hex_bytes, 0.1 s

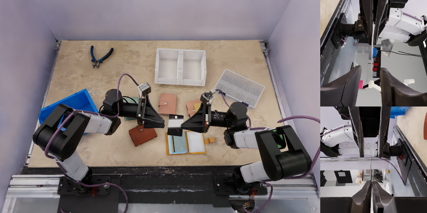R 90 780 349, -99 1 11, 0 100 -2, 0. L 5 780 359, 99 1 -10, 2 -100 2, 29. Camera 959, 0 88 48, 100 0 0

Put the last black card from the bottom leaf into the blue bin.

800800800800800800FFF801805818800800800A59
